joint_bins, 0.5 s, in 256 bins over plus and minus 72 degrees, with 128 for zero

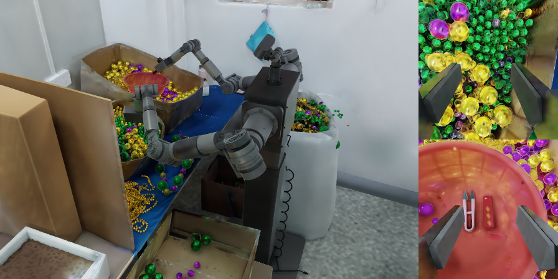R joints 160 -82 -81 -57 -2 78 -5, 812 -445 271, 75 -12 -65, -15 -99 0, 44. L joints -150 -98 143 -68 -44 83 9, 646 36 197, 25 -39 -89, -90 -42 -7, 42. Camera -299 1453 1258, 31 -76 -56, -93 -38 0

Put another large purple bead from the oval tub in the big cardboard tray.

128 128 128 128 128 128 128 138 123 114 120 170 123 90 174 129
